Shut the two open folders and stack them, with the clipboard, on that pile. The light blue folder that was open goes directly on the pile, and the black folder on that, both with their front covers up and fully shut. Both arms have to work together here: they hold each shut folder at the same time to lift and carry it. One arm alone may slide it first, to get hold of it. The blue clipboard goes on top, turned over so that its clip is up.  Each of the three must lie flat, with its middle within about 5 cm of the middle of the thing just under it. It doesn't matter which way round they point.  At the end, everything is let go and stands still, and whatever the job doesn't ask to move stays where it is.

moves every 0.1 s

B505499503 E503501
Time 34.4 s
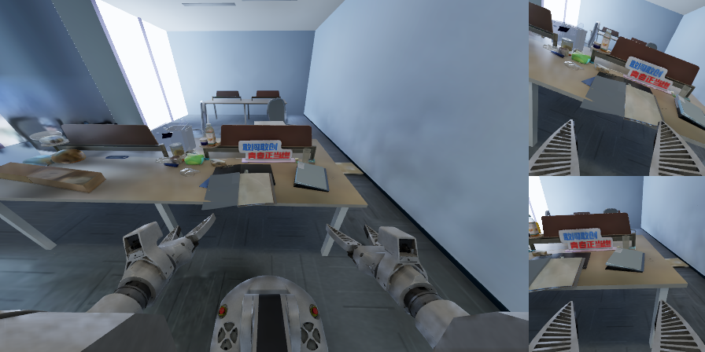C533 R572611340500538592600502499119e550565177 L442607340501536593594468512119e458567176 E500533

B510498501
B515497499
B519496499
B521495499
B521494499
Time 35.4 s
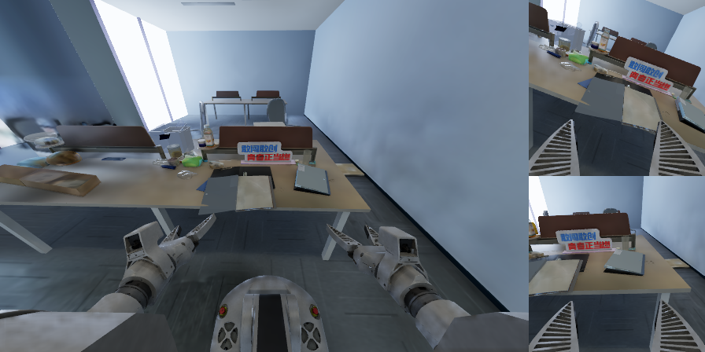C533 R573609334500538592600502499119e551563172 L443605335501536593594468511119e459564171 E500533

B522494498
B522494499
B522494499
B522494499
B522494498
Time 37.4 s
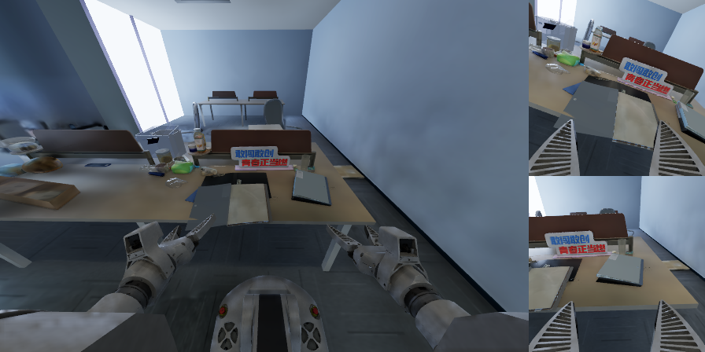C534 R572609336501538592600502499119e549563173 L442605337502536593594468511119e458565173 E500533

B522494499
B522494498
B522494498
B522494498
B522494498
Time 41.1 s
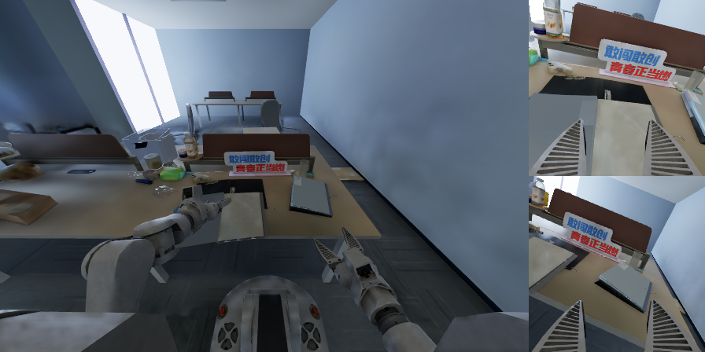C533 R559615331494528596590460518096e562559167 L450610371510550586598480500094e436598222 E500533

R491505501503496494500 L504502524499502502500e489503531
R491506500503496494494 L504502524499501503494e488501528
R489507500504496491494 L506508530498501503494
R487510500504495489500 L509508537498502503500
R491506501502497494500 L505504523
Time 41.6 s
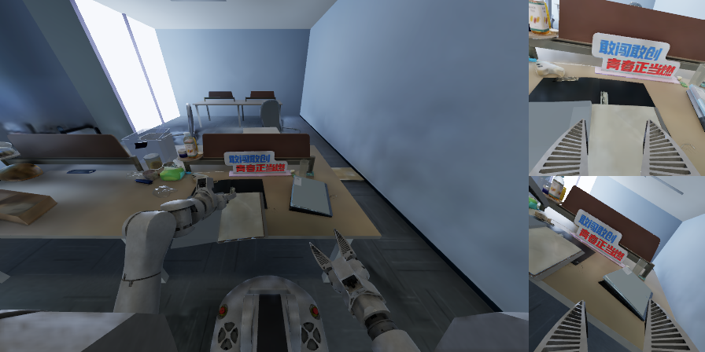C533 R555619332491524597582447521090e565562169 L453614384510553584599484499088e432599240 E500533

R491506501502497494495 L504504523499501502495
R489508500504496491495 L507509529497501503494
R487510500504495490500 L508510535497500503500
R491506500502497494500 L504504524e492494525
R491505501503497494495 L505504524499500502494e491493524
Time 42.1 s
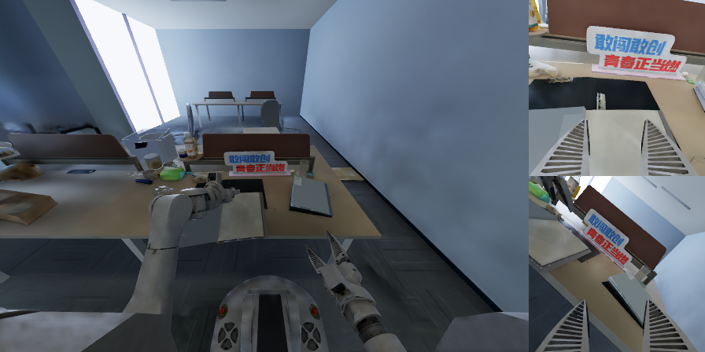C533 R550623332489521597573435522083e567565171 L456619396508558581599488498081e431598254 E500533

R489508500504496491495 L505508530498500503494
R487511500504495490500 L508509536498500503500
R491506501503497494500 L504503525
R491506501503497494494 L505504524500499501495
R488508500504496491494 L507509529498498502495
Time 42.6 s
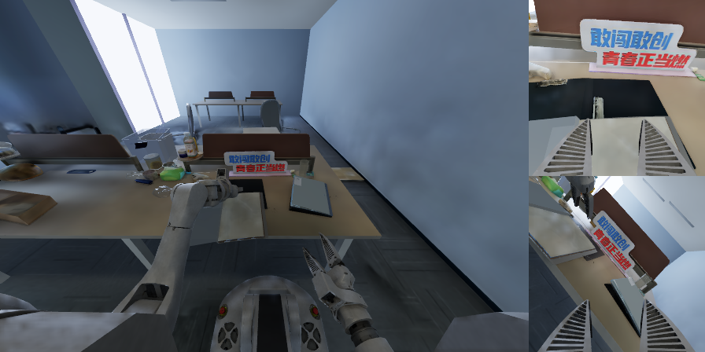C533 R546626332486517598561424522075e568569173 L458625409505561579600493499072e432594267 E500533

R486510500504496490500 L510511535498498502500
R491506500503498494500 L508503525e499489524
R492507500503498494495 L507504524499499501494e499487524
R490510500504497491495 L505510530498498502494
R489512501504496490500 L509511535498498502500
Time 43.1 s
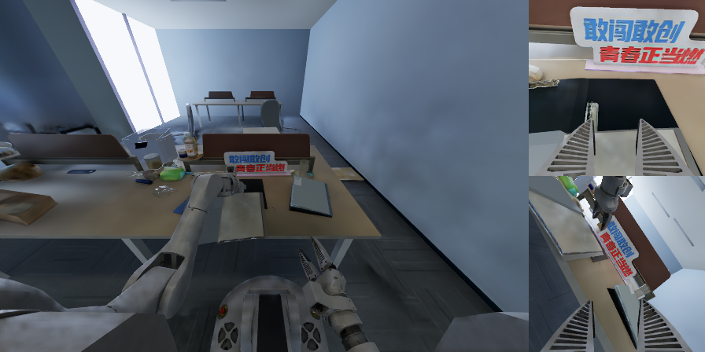C533 R541630332483512598548415519068e568572176 L462632422501565576600496502065e434588281 E500533

R493507501502498494500 L507504524
R492507500503498493494 L508504524499498501494
R490509500504497491494 L509509530498498502494
R489512501504497490500 L513510535498498502500
R493507501503498494500 L509503524
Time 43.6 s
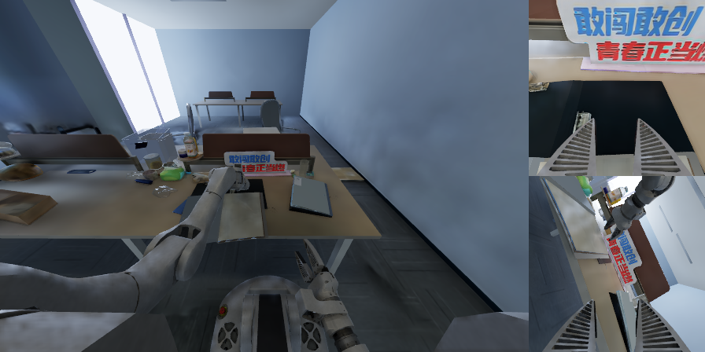C533 R536634332481509598536408516062e568575179 L464638434496568573600500506059e439579293 E500533

R491509500504498491495 L507497511
R485513500506497486495 L504496504
R490511501504498491500 L504497502
R492509502504499493494 L504497502
R489509501505498491494 L502498502
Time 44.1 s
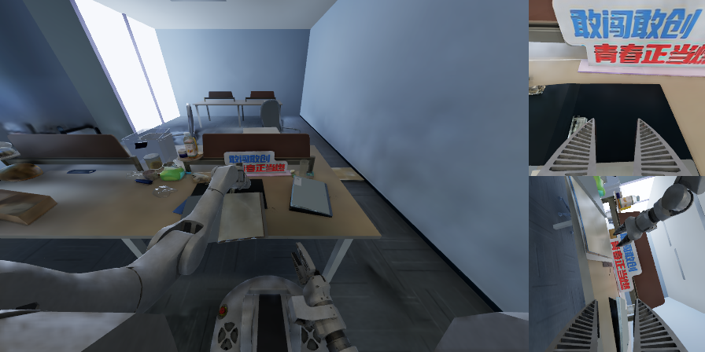C533 R531639332478505597518402509052e567580183 L466637437496568573600500506059e440577296 E500533

R489511501505498491500 L501499501
R495506501503499495500
R495505501502499496495
R494505500502499495495
R494506500502499495500
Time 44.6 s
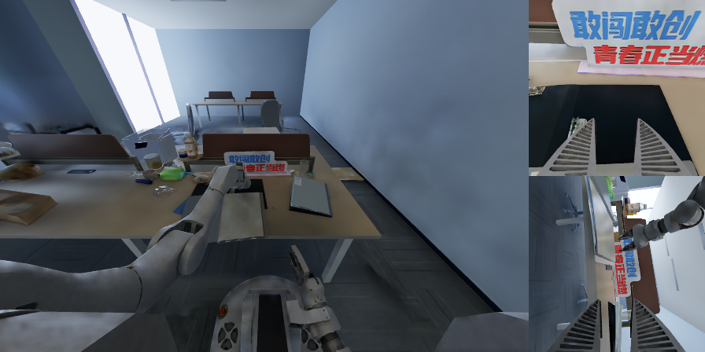C533 R528642332476502597508400504045e565582186 L466637437496568574600500506059e440577296 E500533

R495505500502499496500
R495504500502499496500
R494504500502499496500
R494504500502500496500
R496503500
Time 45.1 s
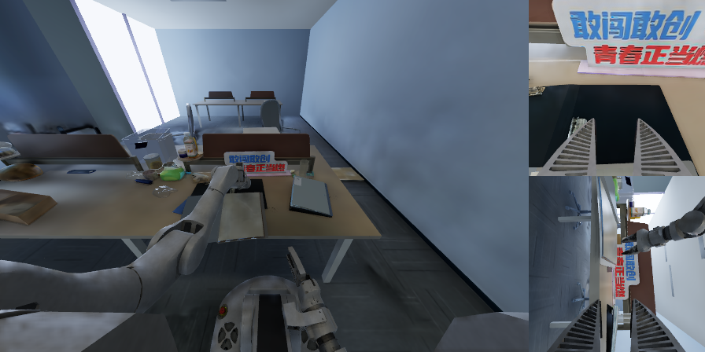C533 R525644332475500597501400501045e564584188 L466637437496568574600500506059e440577296 E500533

R498501500
hold
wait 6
L500511502
L501523503
L500527502
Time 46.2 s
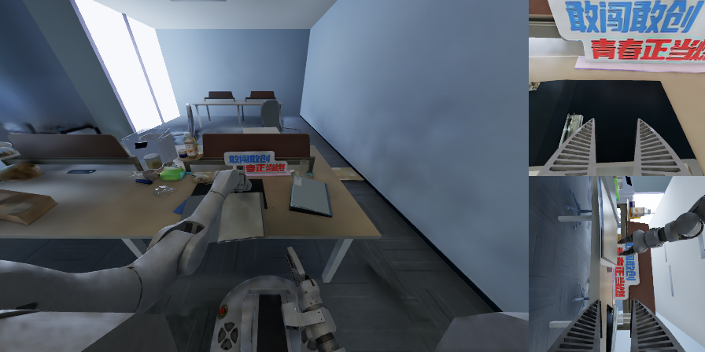C533 R525644332475500597500400500045e563584188 L466642437496568574600499506059e441577296 E500533

L499525501
L499517493498499500500
L500511485
L501507480498500499500
L502508476497500499500
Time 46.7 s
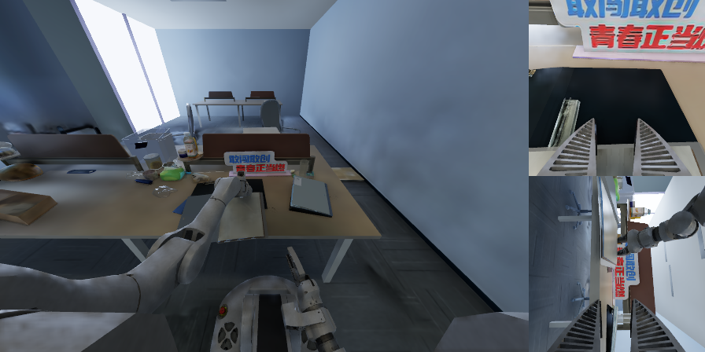C533 R525644332475500597500400500045e563584188 L467649433496569573600499506059e441580292 E500533

L498506484
L500506486
L501505485
L501506484498500500500
L500506489
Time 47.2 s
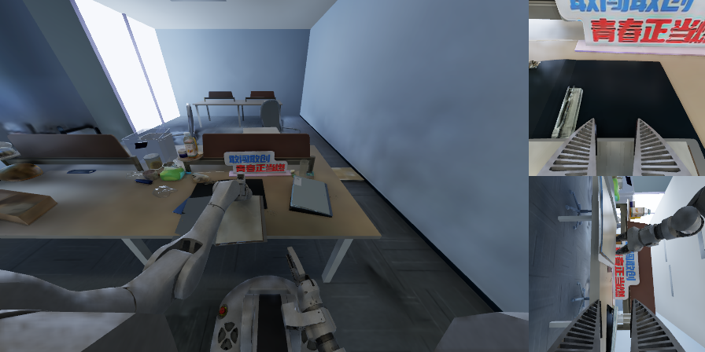C533 R525644332475500597500400500045e563584188 L468650427496570572600499506059e441584288 E500533

L500505490497500500500
L501502491
L502503491
L503503492498500499500
L502503492
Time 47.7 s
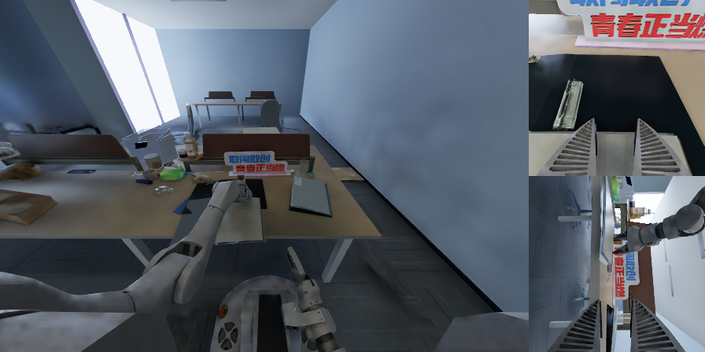C533 R525644332475500597500400500045e563584188 L468650424496571571600499506059e441586286 E500533

L502503492497500500500
L502503492
L502503495
L501503496
L500503497
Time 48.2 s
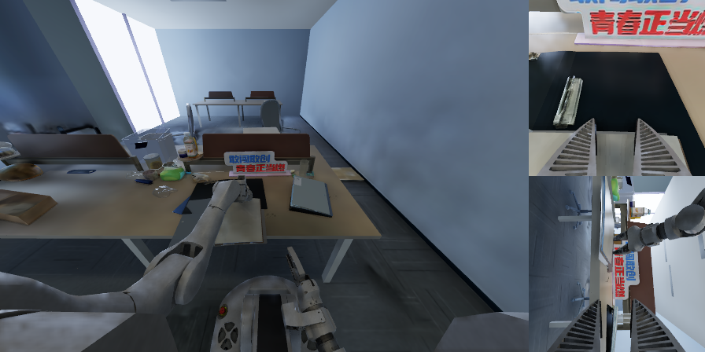C533 R525644332475500597500400500045e563584188 L469650422496572569600500506059e442586286 E500533

L500503497
L500503497
L500502497
L501502497
L500502498
L500502499
L500502499
L500481500
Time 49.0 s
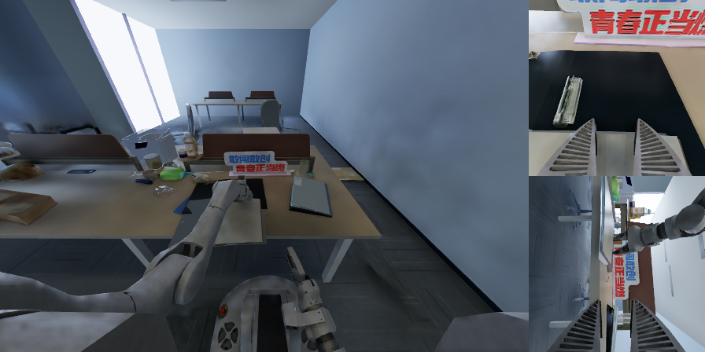C533 R525644332475500597500400500045e563584188 L469651422496572569600499506059e442586286 E500533

L500459502
L497449501502499499500
L495451498504499498500
L489466486505498497500
L483478477505497496500
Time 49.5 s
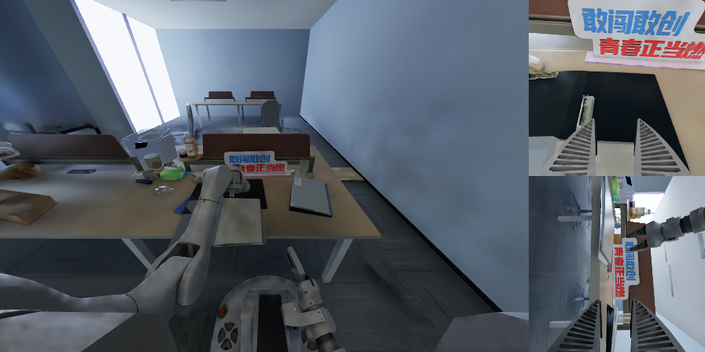C533 R525644332475500597500400500045e563584188 L466631419497570571600497508059e442587284 E500533

L486491480503497497500
L485498478504497497500
L482499473506497496500e481517460
L478501469507496495500e476516452
L480502480504497498500
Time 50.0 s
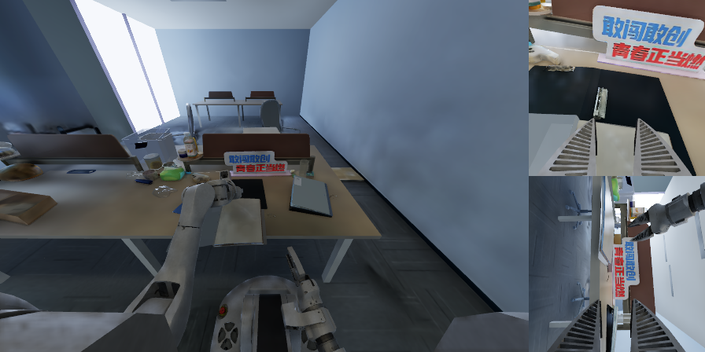C533 R525644332475500597500400500045e563584188 L459629407498564577599488512059e437595266 E500533

L482502479504497498500
L480498475506497496500
L478501469506496495500
L485502479504497497500
L486502479504498496500e487500465
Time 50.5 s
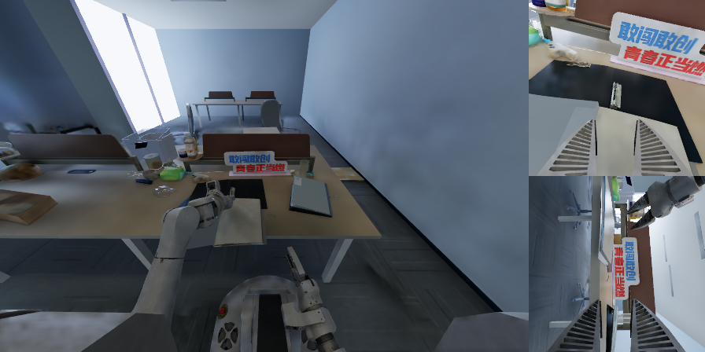C533 R525644332475500597500400500045e563584188 L450630394498558581597480516059e431599246 E500533

L481499475506498495500e484498455
L476501469506497495500
L486502478504498497500
L486503478504498496500
L482500474506498495500
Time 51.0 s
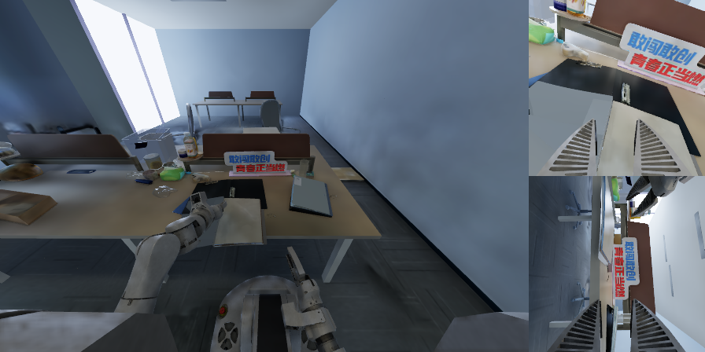C533 R525644332475500597500400500045e563584188 L441630382500551586594471517059e427597227 E500533

L478502468506497495500
L486503478504498496500
L486503478504498496500
L482501475506498495500
L479503469506498494500
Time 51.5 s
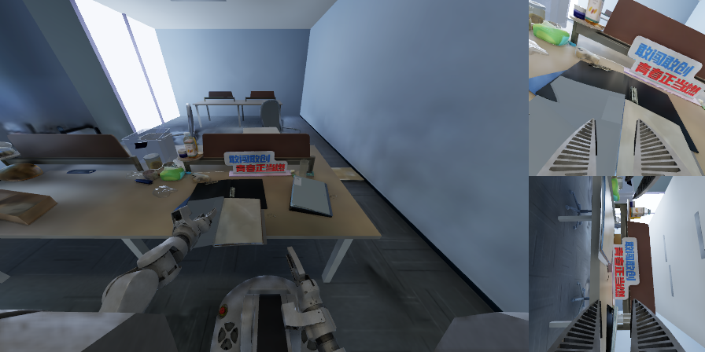C533 R525644332475500597500400500045e563584188 L432631370501543590591462517059e426591207 E500533

L486504478503498496500
L485505478503498496500
L482502475506499494500
L477505468506498493500
L485505477503498496500
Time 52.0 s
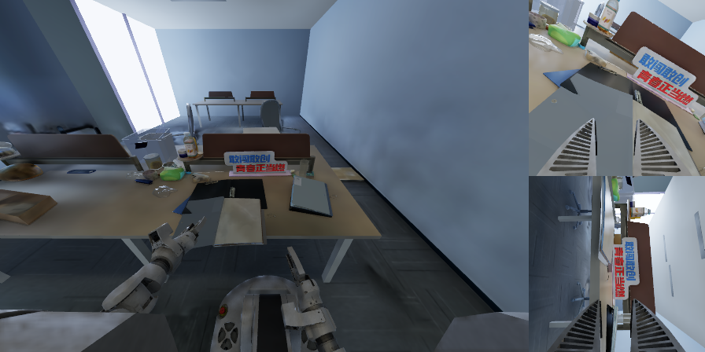C533 R525644332475500597500400500045e563584188 L425633359503536593587453516059e427584194 E500533

L485505478504498496500
L482503475506498494500
L476506469505498494500
L484504479503499496500
L485505479504499496500
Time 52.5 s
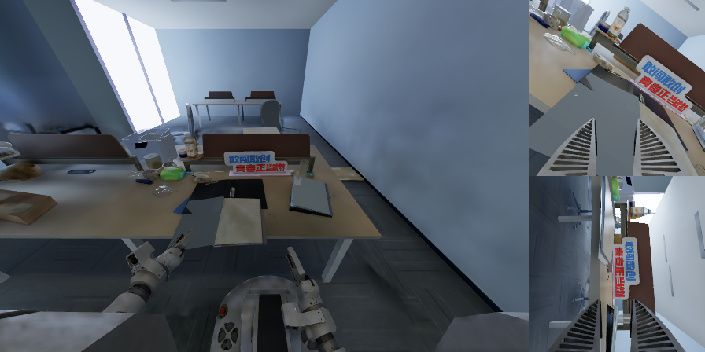C533 R525644332475500597500400500045e563584188 L417635346504529596582444513059e430578185 E500533

L482505475506498494500e509494490
L477509471506498493500
L479513473507498492500
L480518474508498491500
L486514483506498493500
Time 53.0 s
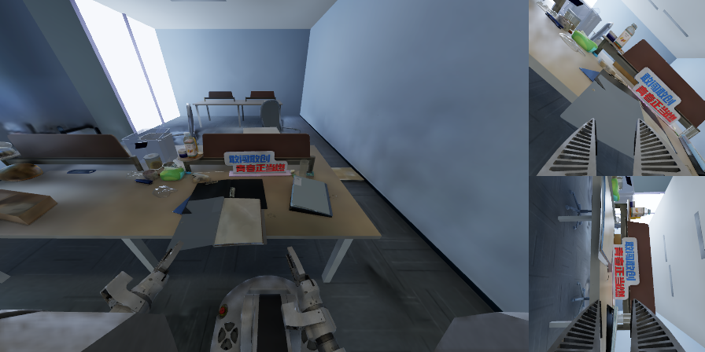C533 R525644332475500597500400500045e563584188 L408642333505517598572432508059e432577184 E500533

L489517491506498493500
L492519494508499492500
L491520495507499493500
L494515500506499495500
L496512503505499496500
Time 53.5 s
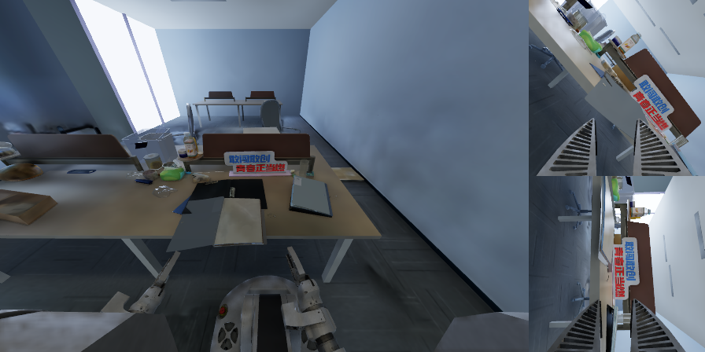C533 R525644332475500597500400500045e563584188 L406652329506507600563422502059e432584191 E500533

L497510504504499497500
L498507504504499497500
L498505504503500498500
L498504504502500499500
L498502503502500499500
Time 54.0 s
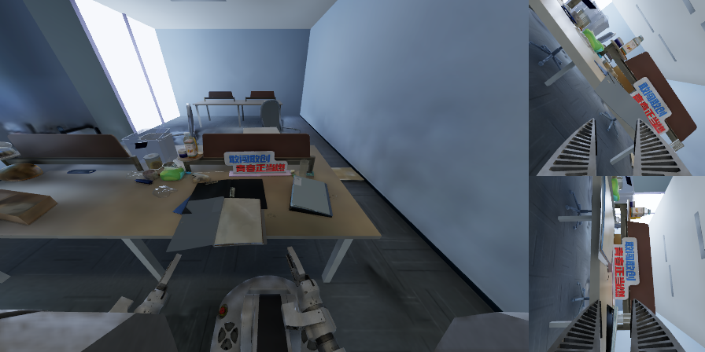C533 R525644332475500597500400500045e563584188 L406656329505503600559419499059e431588197 E500533

L498502503503499499500
L498502503503499499500
L497502503
L498500502
L498497503
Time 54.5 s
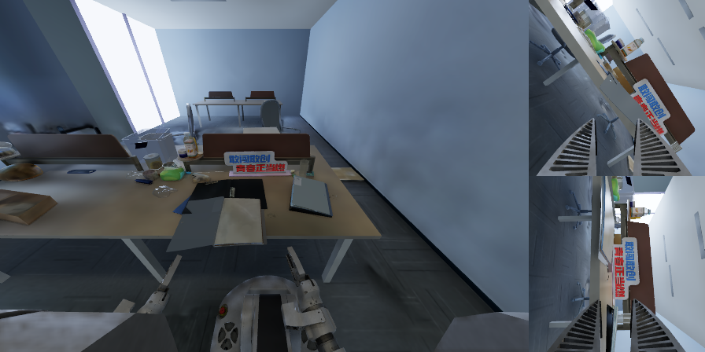C533 R525644332475500597500400500045e563584188 L406659329505501600557418498059e431589200 E500533

L498496503
L498497502
L498497502
L498497502
L499497502
L499498501
hold
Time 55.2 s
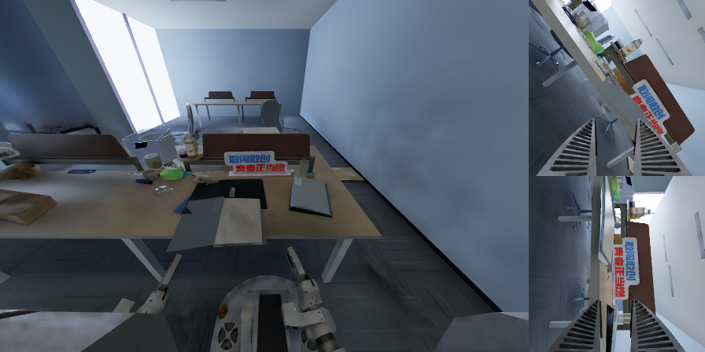C533 R525644332475500597500400500045e563584188 L405658330505500600558418498059e431590201 E500533

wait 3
L500499515
L501497530
L503497525
L504497525500500499500
L504497531
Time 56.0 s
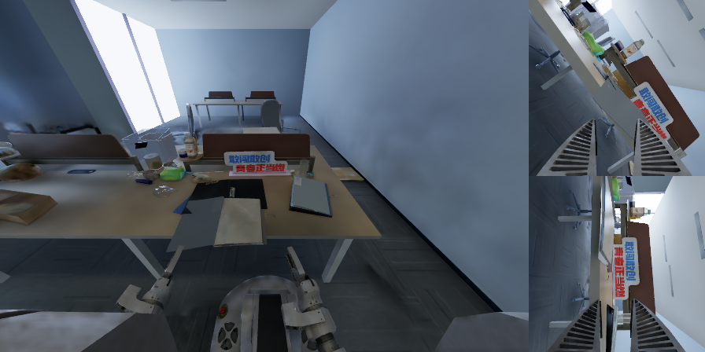C533 R525644332475500597500400500045e563584188 L404656340503500600558418498059e431591204 E500533

L505481524499500503500
L504469511499500507500
L505477500499500506500
L507481497497501510490
L508477498495501516490
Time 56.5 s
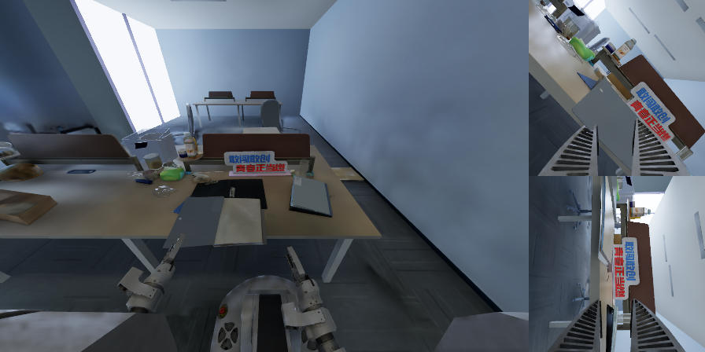C533 R525644332475500597500400500045e563584188 L405644346503503600569428500051e432589198 E500533

L510471498496501519489
L513472497496501519495
L515473497496502519494
L516473498496502519500
L519475498496502519495
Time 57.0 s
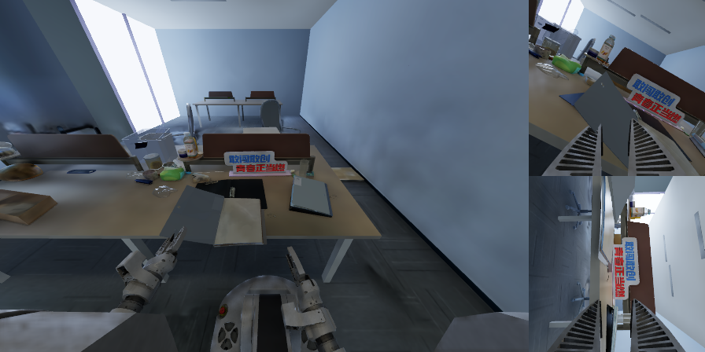C533 R525644332475500597500400500045e563584188 L412629346503511599589455502040e432581188 E500533

L522476499497502519500
L524478499497503519495
L524479499497503519500
L526482500497503519500
L529487500497503519500e503493492
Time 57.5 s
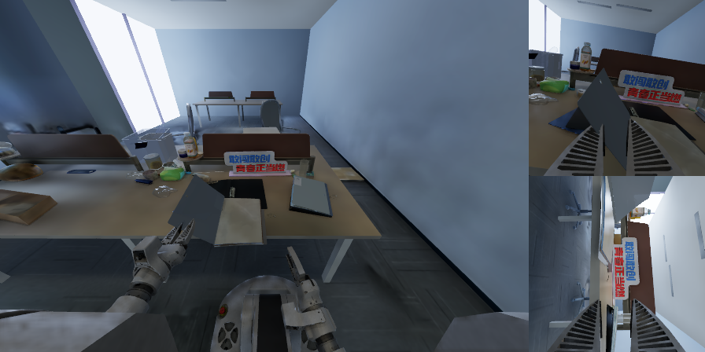C533 R525644332475500597500400500045e563584188 L424617347503515599599489499034e432576182 E500533

L530490500498504518494e502494494
L529491500498504518494
L530495500498504519495
L531496500499504519500
L531500500500505518500
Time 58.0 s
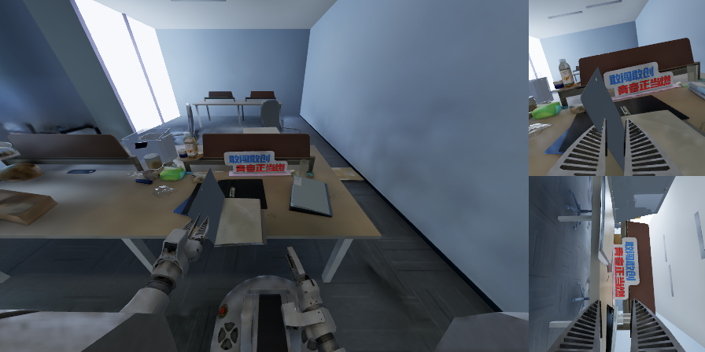C533 R525644332475500597500400500045e563584188 L438613348504518598598519493027e432575181 E500533

L531502500500505518500
L530505501500505519500
L529507501501506518500
L528509502502507518495
L528511502503508517495
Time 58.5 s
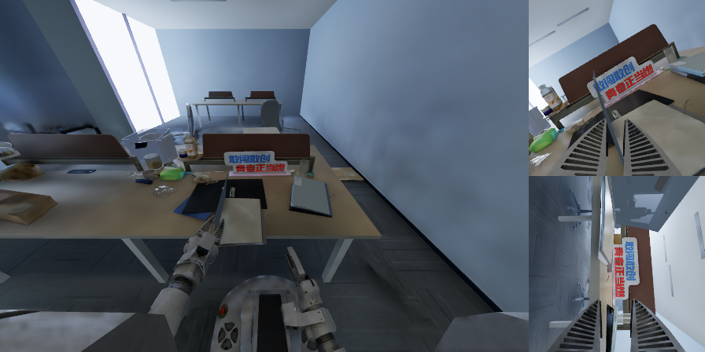C533 R525644332475500597500400500045e563584188 L455615349509517598584552483023e428577185 E500533

L529511502504509517500
L529513502504509517500
L528516502505508517500
L527517502506508517500
L526520502506509517500
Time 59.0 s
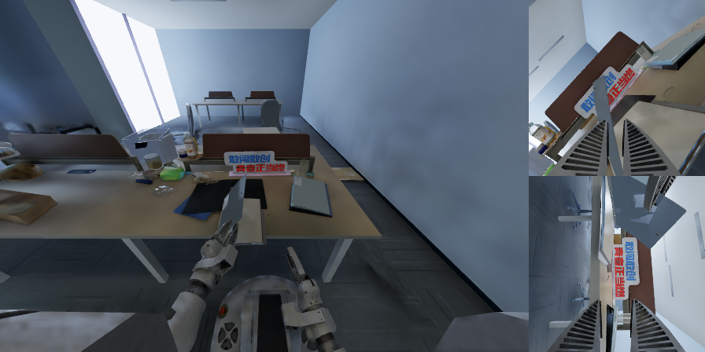C533 R525644332475500597500400500045e563584188 L470623349519513597561576477022e423581192 E500533

L524521502507509516500
L522522502508508516500
L521524501508507516500
L518525501508507516495
L516526502509507516495
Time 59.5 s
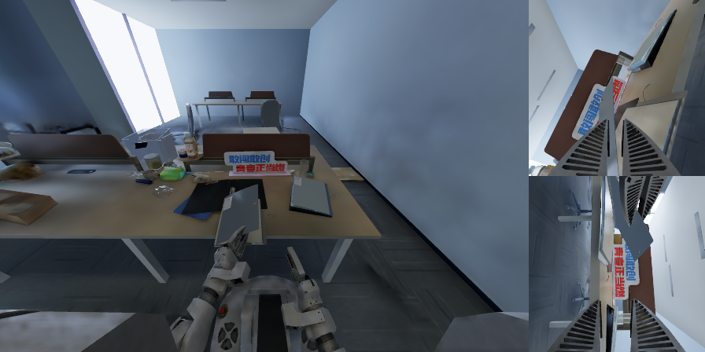C533 R525644332475500597500400500045e563584189 L481634349529507595534592483018e419586202 E500533

L514527502510507516500
L512528502510507516500
R486504504501495500500 L507524496507506512500
R472508508501491500500 L503519490505504508500
R464508511500489500500 L499514482503501505500
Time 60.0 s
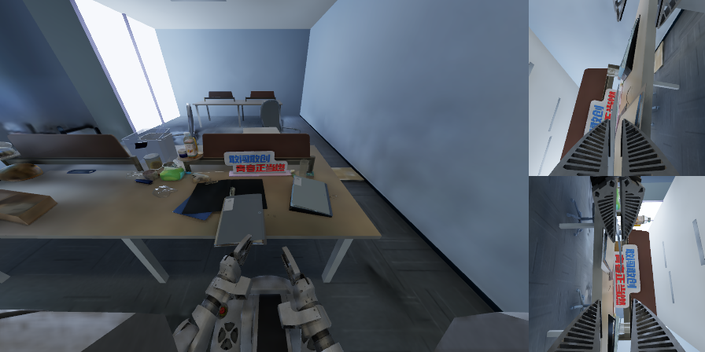C533 R518646333468500595501400500045e564587192 L485645347538501593513599493017e418589211 E500533

R464507511500489500500 L495510478
R464508511500489500500 L481510479501498503509
R464509511500489499500 L471511481501497504509
R469507510501490499500 L463511488501495505521
R474506509501492500500 L464510491501495505517
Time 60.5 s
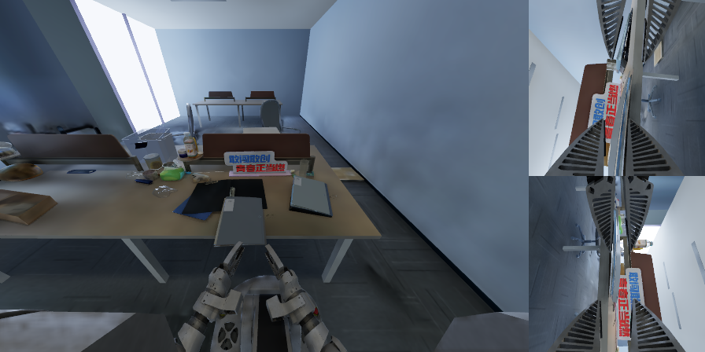C533 R501650338452500588500400500045e566593202 L474649339533500594508600496035e416586208 E500533

R478505507500493500500 L467509494501496505509
R485502505500495500500 L478506495500497504500
R488503504500496500500 L481505496500498503517
R488504503500496500500 L482504497501498503517
R488503503500496500500 L482504497501497503509
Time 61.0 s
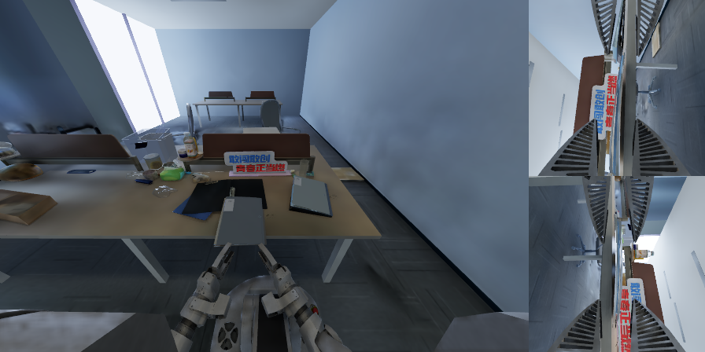C533 R494652340446500584501400500045e566595207 L464651338530501595503600498054e414585207 E500533

R490502502500497500500 L485504497500498502500
R492502501 L488503497500498502500
R493502501500498500500 L490503498
R493501501 L492503498
R494500501500498500500 L492502498500499501500
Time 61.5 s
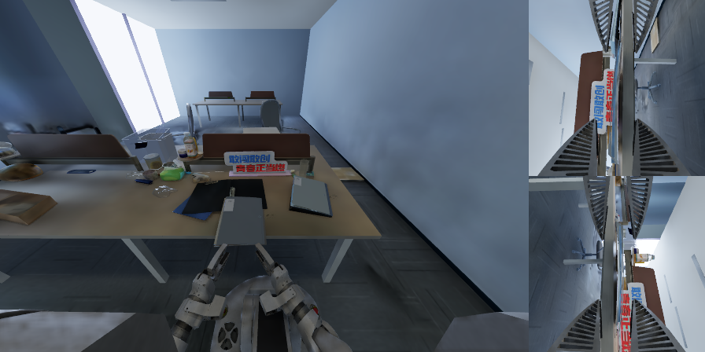C533 R491653341444500583501400500045e565596210 L459652337528501596501600498055e413584207 E500533

R494500501 L492501498
R495501501500498500500 L492502498500499501500
R495502500 L493503498
R496501500 L496502498
R498501500 L497501499
